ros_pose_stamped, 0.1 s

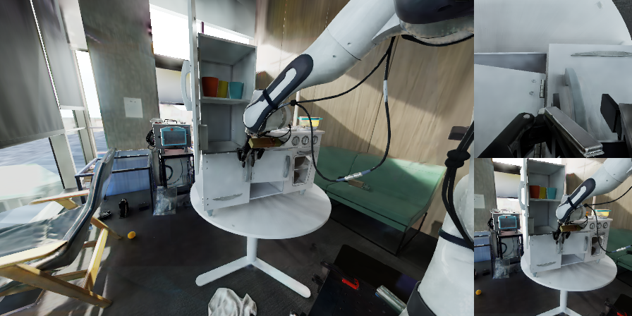R 623 -112 -150, 26 -9 -96, 34 94 0, 47. Camera 134 409 88, 71 -65 -28, -67 -74 3
pose: {position: {x: 0.6233, y: -0.1124, z: -0.1496}, orientation: {x: 0.172, y: 0.975, z: -0.022, w: 0.139}}
gripper: {position: 0.0469}

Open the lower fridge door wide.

pose: {position: {x: 0.6309, y: -0.1176, z: -0.1518}, orientation: {x: 0.183, y: 0.973, z: -0.029, w: 0.140}}
gripper: {position: 0.0476}
